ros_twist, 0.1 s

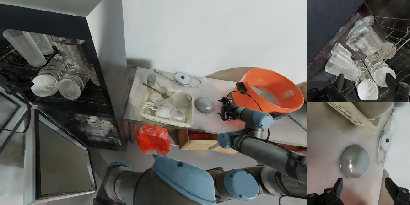R 431 -464 160, 71 -3 -71, 71 -4 71, 88. L 480 464 547, 86 -21 -47, -49 -59 -64, 88. Camera 88 148 838, 53 -20 -82, -20 -97 10

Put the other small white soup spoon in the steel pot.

finished: true
